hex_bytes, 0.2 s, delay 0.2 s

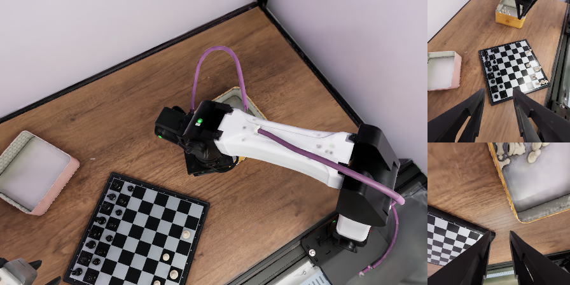R -2 654 178, 1 100 0, 98 -1 20, 29. L -295 547 -54, 38 75 55, 83 -1 -56, 43. Camera 750, 1 94 34, 100 -2 0

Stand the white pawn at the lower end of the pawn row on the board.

94F88C7F181D818881A798008008008008008007E5
